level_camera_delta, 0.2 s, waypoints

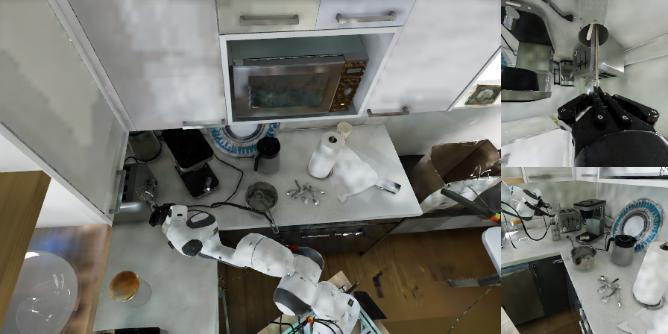R -407 1135 507, -61 46 65, -72 1 -69, 5. Camera 1439, 0 85 53, 100 0 0

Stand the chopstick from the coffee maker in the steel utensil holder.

R490531498501498502495
